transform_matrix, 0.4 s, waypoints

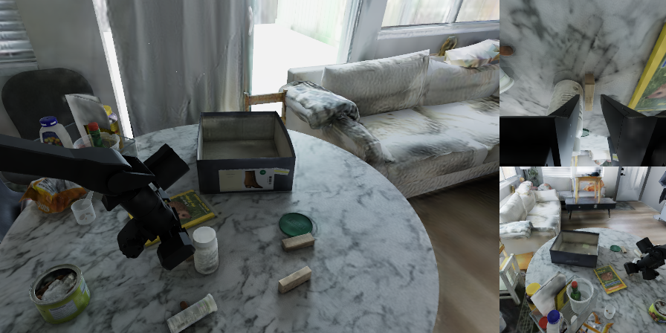R 438 -140 56, 36 -18 -91, 45 89 0, 26. Camera 136 -510 565, 69 46 -56, 57 -82 2
matrix: -0.815 0.451 0.364 0.438 0.413 0.893 -0.182 -0.140 -0.406 0.002 -0.914 0.056; gripper: 0.026

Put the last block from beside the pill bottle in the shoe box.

matrix: -0.829 0.425 0.364 0.437 0.387 0.905 -0.176 -0.140 -0.404 -0.004 -0.915 0.022
